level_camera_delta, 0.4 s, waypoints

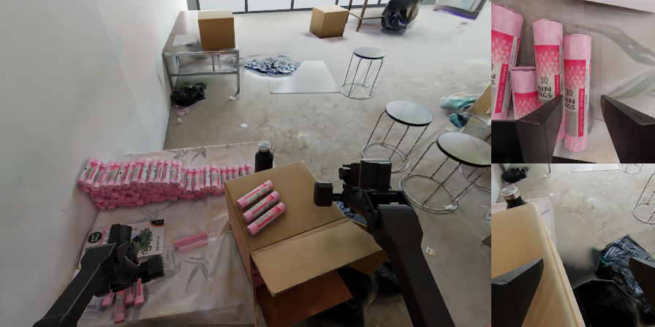R 265 523 418, 2 60 80, 100 1 -3, 86. L -352 780 255, -4 99 11, 95 1 31, 36. Camera 819, -1 71 71, 100 1 0

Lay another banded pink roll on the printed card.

R500500500500500500500 L504513501500500500498
